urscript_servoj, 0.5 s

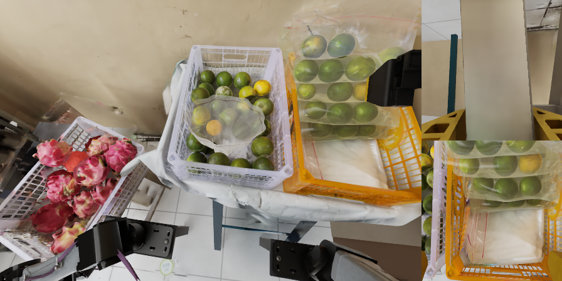R joints -12 77 98 -84 -7 -12, 277 -269 990, 47 2 -88, 3 -100 -1, 93. L joints 120 198 117 -54 39 -35, -19 473 343, 83 -17 -54, 17 98 -5, 43. Camera 58 -5 1238, 40 12 -91, 13 -99 -7
servoj([-0.2063, 1.3469, 1.7142, -1.4576, -0.1224, -0.2123]) # right
rq_move(0) # right
servoj([2.0964, 3.4633, 2.0389, -0.9467, 0.6845, -0.6031]) # left
rq_move(137) # left

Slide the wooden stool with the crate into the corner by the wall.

servoj([2.0574, 3.4717, 1.9291, -0.8350, 0.8290, -0.6330]) # left
rq_move(255) # left
